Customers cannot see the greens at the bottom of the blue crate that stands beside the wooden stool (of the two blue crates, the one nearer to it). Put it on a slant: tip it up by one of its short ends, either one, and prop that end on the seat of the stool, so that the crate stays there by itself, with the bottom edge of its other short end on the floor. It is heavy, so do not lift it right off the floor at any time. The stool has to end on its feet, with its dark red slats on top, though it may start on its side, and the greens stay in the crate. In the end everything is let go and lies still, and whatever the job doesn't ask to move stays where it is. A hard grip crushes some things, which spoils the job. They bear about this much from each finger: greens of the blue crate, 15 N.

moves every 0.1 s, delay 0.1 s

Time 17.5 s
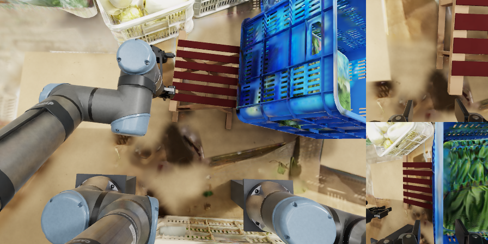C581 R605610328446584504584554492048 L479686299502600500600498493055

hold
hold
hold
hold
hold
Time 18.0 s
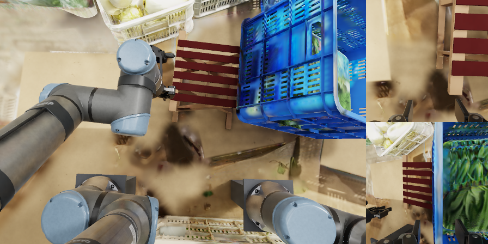C581 R606610329446584504584554492048 L479686299502600500600498493055

hold
hold
hold
hold
hold
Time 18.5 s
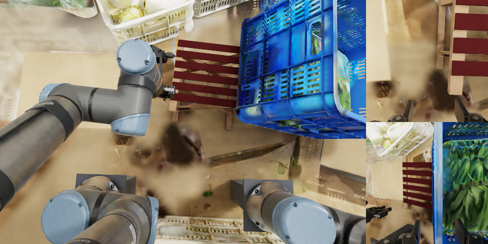C581 R606610329446584504584554492048 L479686299502600500600498493055

hold
hold
hold
hold
hold
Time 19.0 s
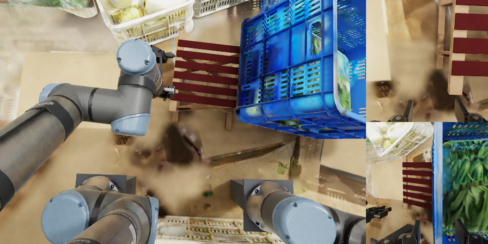C581 R606610329446584504584554492048 L479686299502600500600498493055

done
